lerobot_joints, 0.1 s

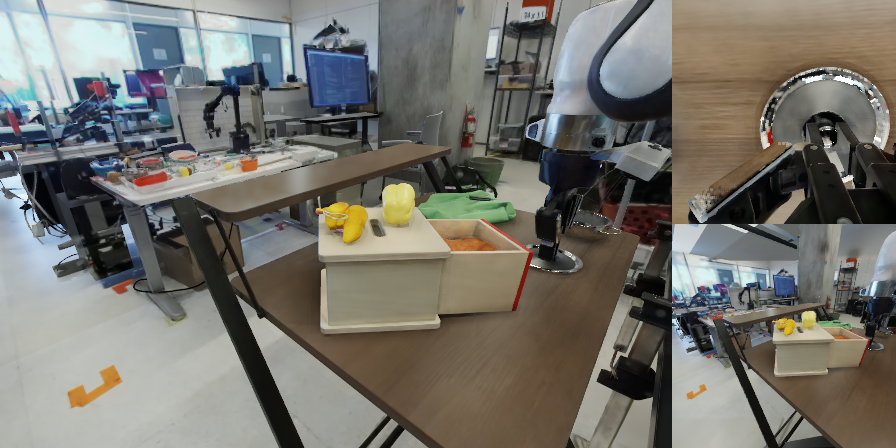R joints 3 32 -5 -136 11 169 -11, 483 -29 22, 0 0 -100, 1 100 0, 17. Camera 365 560 283, 68 -62 -39, -68 -73 -3
{"j1.pos": 2.8, "j2.pos": 32.4, "j3.pos": -4.6, "j4.pos": -136.2, "j5.pos": 10.7, "j6.pos": 169.2, "j7.pos": -11.3, "grip.pos": 20}

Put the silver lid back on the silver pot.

{"j1.pos": 2.9, "j2.pos": 31.9, "j3.pos": -4.8, "j4.pos": -136.6, "j5.pos": 10.6, "j6.pos": 169.1, "j7.pos": -11.2, "grip.pos": 0}
